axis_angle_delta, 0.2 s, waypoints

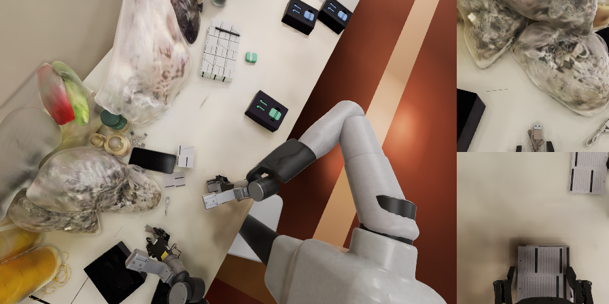R 282 -162 32, 33 19 -93, 54 -84 1, 70. L 463 77 21, 60 -20 -77, -31 -95 0, 35. Camera 409 -186 782, -15 -18 -97, -93 -31 20

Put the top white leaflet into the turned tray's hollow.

right position: 0.0 0.0 -0.4; gripper: 7.0
left position: 0.3 -0.1 -0.6; rotation: 0.34 -0.20 -0.92 0.8; gripper: 3.6
